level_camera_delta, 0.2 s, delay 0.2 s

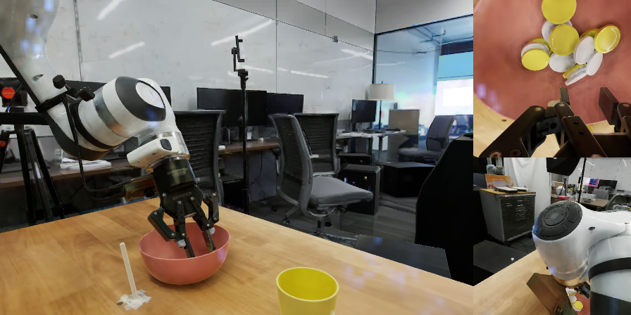R -70 238 504, 36 86 -37, 82 -10 57, 39. Camera 296, 0 14 99, 100 2 0

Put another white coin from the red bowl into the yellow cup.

R506520490501497499500
